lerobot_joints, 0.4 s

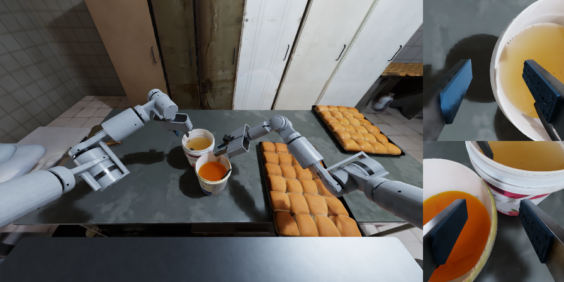R joints -39 84 59 -58 64 75 -51, 555 -38 185, 17 68 -71, 96 -27 -4, 49. L joints -149 -100 142 -54 -28 81 -38, 655 159 207, 38 -13 -92, -19 -98 6, 50. Torso joints 292. Base. Camera 60 0 752, 71 0 -71, 0 -100 0
{"right_j1.pos": -38.9, "right_j2.pos": 83.8, "right_j3.pos": 58.8, "right_j4.pos": -58.3, "right_j5.pos": 64.0, "right_j6.pos": 74.8, "right_j7.pos": -51.1, "right_grip.pos": 53, "left_j1.pos": -149.1, "left_j2.pos": -100.0, "left_j3.pos": 141.9, "left_j4.pos": -54.5, "left_j5.pos": -27.8, "left_j6.pos": 80.8, "left_j7.pos": -37.5, "left_grip.pos": 53, "t1.pos": 292.4, "forward.pos": 0.0, "left.pos": 0.0, "turn_left.pos": 0.0}

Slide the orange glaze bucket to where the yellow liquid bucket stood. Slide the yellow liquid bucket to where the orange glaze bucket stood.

{"right_j1.pos": -39.7, "right_j2.pos": 84.6, "right_j3.pos": 58.8, "right_j4.pos": -56.1, "right_j5.pos": 63.6, "right_j6.pos": 73.1, "right_j7.pos": -53.0, "right_grip.pos": 53, "left_j1.pos": -148.0, "left_j2.pos": -100.3, "left_j3.pos": 142.2, "left_j4.pos": -52.9, "left_j5.pos": -27.1, "left_j6.pos": 78.7, "left_j7.pos": -37.2, "left_grip.pos": 53, "t1.pos": 292.4, "forward.pos": -0.1, "left.pos": -0.1, "turn_left.pos": 0.0}
